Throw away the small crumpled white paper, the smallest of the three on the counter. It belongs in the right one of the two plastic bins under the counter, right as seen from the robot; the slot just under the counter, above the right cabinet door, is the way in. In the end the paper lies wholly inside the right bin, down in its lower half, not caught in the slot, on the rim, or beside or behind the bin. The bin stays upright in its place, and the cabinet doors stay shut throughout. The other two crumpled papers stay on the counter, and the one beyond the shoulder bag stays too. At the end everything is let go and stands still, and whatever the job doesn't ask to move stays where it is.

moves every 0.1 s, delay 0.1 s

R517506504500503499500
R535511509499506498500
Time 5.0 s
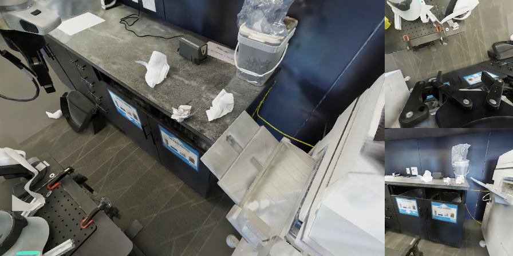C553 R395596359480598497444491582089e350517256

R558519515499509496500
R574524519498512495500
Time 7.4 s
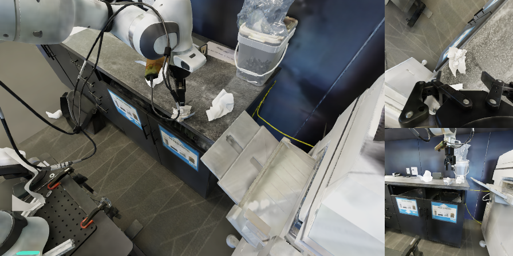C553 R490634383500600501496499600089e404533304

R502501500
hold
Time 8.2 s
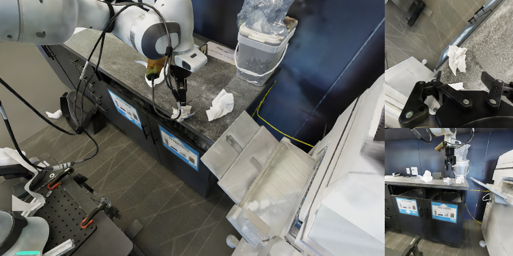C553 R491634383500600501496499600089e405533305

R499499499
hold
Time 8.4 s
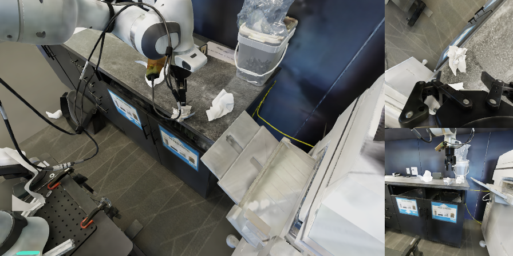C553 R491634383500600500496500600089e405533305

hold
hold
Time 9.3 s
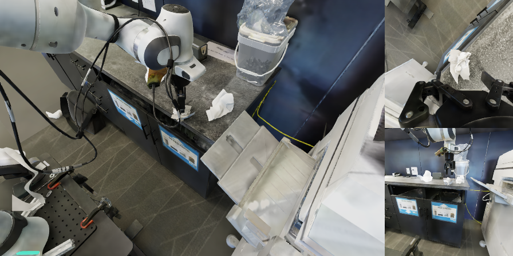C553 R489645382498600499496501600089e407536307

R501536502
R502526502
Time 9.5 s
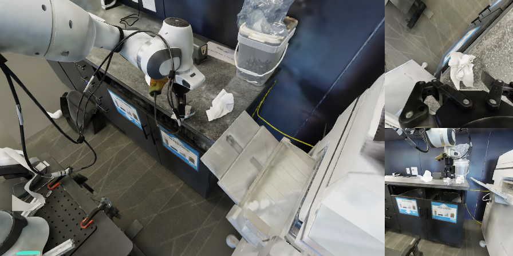C553 R489652382498600499496501600089e409538308

R502518502
R502513502
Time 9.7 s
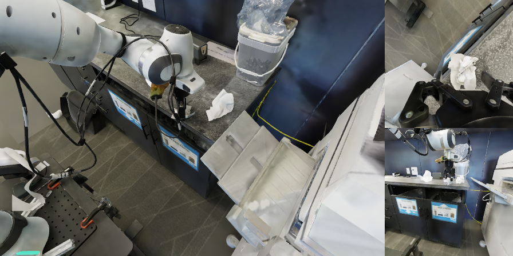C553 R489656383498600499496501600089e410540309

R501509501501500497460
R501507501501500497460
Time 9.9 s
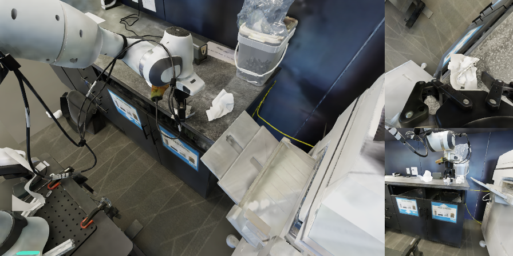C553 R489657383498600499496501600087e410540309

R501505501501500498460
R501505502501500498460
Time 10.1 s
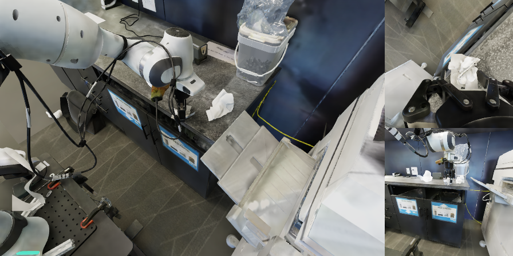C553 R489658383498600499496501600069e410540309

R501505502501500498460
R501504502501500498460
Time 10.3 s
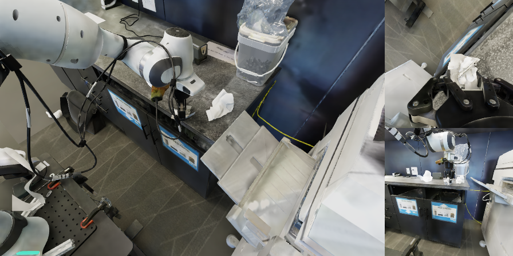C553 R489658383498600499496501600049e410540309

R500504501501500498460
R500503501500500498460
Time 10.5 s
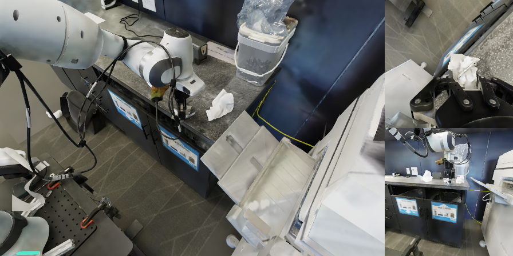C553 R489658383499600499496501600044e410540310

R500497500500500499460
R500490500
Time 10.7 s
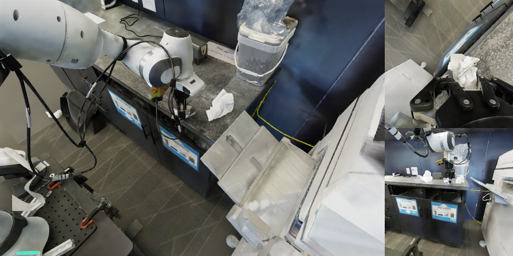C553 R489658383499600499496501600044e410540310

R499477500
R499464500
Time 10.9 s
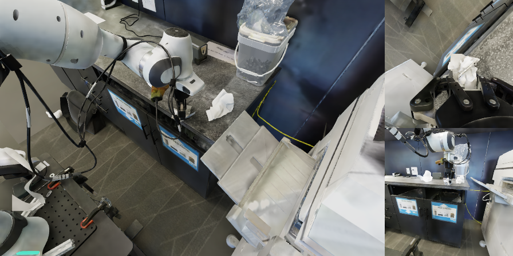C553 R489658383499600499496501600044e410540309

R499457499
R498455497
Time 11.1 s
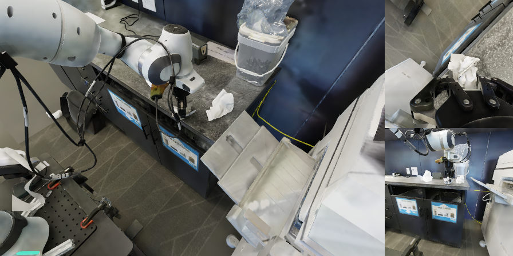C553 R490653384501600500496500600044e409539309

R496466496
R496479495
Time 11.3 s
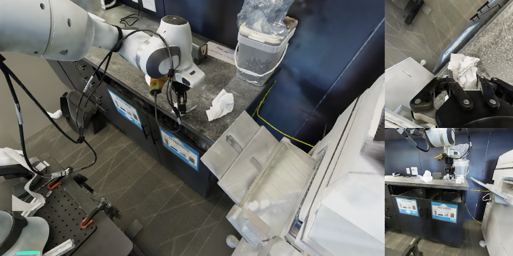C553 R490648384501600501496499600044e408537308

R495489495
R496494496
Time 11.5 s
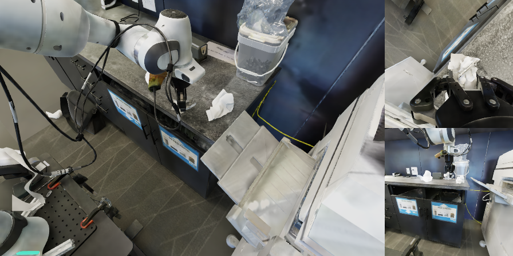C553 R490646384501600501496499600044e407536307

R496495496
R496495496
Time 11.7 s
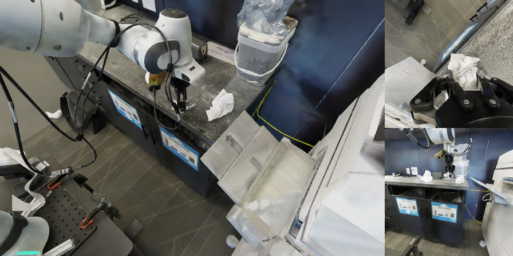C553 R490646384501600500496500600044e407536307

R497495497
R498495499
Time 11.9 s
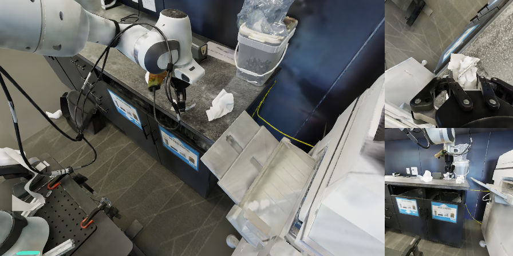C553 R490646383500600499496501600044e407536307

R499495500
R499497500
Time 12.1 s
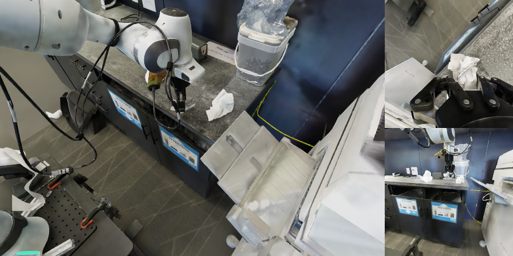C553 R489645383500600499496501600044e407536307

hold
hold
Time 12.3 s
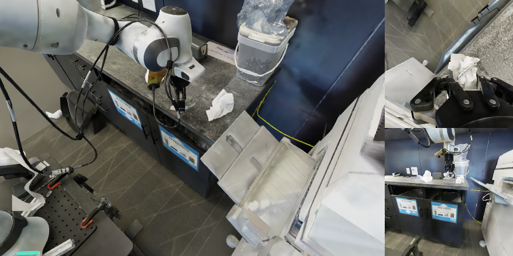C553 R489644383500600499496501600044e406536307

R499501501
R499501501
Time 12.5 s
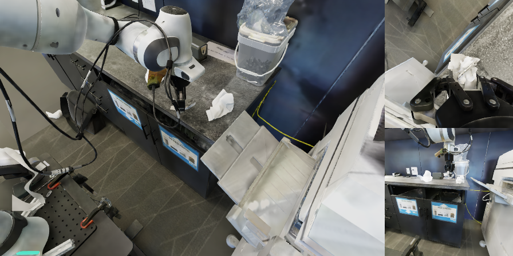C553 R489644383500600499496501600044e406536307

hold
hold
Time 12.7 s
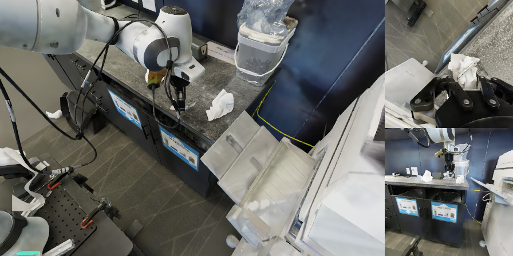C553 R489644383500600499496501600044e406536307

hold
R488501493499497492490
R475500486497495484490
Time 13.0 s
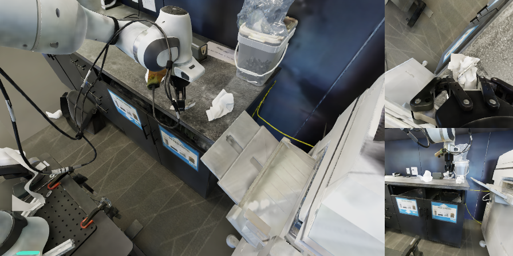C553 R489644383500600499496501600044e406535307

R461503480496492476490
R448505476496490471490
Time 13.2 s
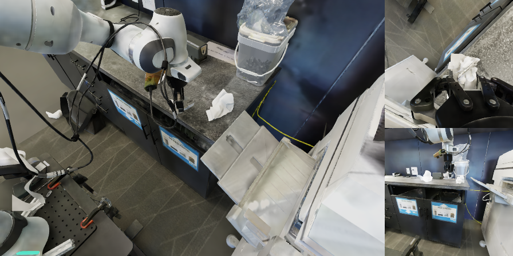C553 R488645382507600497494503600044e403533306

R440513477498489469490
R437520478500488468490
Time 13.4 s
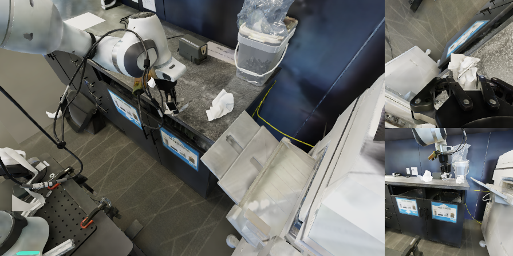C553 R482646380522597494490509599044e396529305

R443527484502488471490
R455523490504490480490
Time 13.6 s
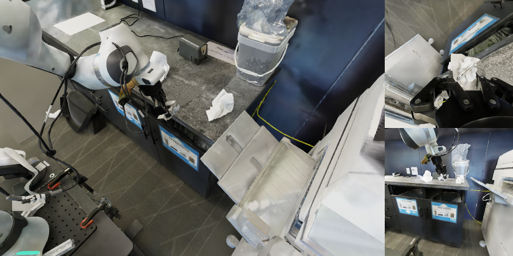C553 R474649377539592493487513598044e390525303

R460526496505490482490
R472518500505491487490
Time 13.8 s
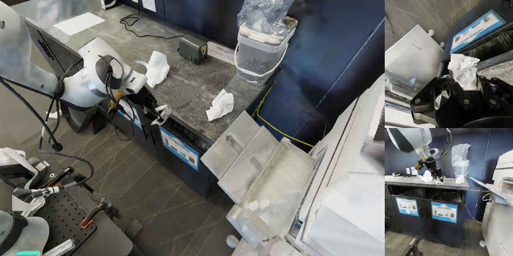C553 R466655375552585495484515598044e387524303

R472523504506490485490
R477520506506491489490
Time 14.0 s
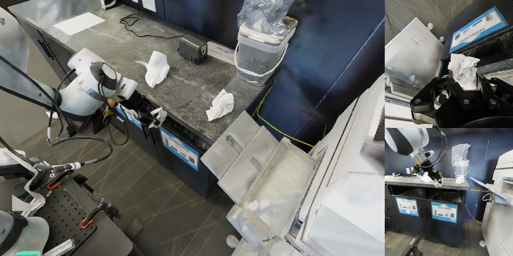C553 R464657375558582498482515597044e386524303

R473531508506490485490
R478527507505491489490
